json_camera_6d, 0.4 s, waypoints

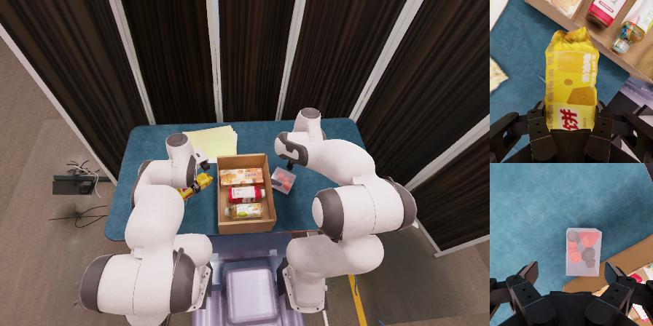R 229 -5 1188, -2 53 85, -49 73 -47, 85. L -229 100 1102, -3 54 84, 61 68 -41, 53. Camera 1198, 2 -54 -84
{"right": {"position": [0.229, -0.005, 1.188], "rotation": [0.871, 0.425, -0.249, -0.492, 0.731, -0.473], "gripper": 0.085}, "left": {"position": [-0.229, 0.100, 1.102], "rotation": [0.793, -0.502, 0.346, 0.609, 0.677, -0.414], "gripper": 0.053}}

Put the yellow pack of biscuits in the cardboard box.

{"right": {"position": [0.229, -0.005, 1.188], "rotation": [0.870, 0.425, -0.249, -0.492, 0.731, -0.473], "gripper": 0.085}, "left": {"position": [-0.059, 0.080, 1.109], "rotation": [0.971, -0.191, 0.144, 0.238, 0.822, -0.517], "gripper": 0.053}}
